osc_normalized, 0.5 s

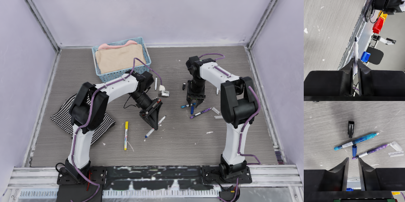R 328 -195 47, 0 0 -100, -15 -99 0, 25. L 187 -12 114, -57 -64 -51, -33 -39 86, 9. Camera -159 -9 949, 49 1 -87, 0 -100 -2

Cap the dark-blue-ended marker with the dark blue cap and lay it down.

[-0.013, -0.003, -0.021, -0.004, 0.002, -0.028, 0.39, -0.004, 0.005, 0.000, 0.006, -0.006, -0.005, 1.00]
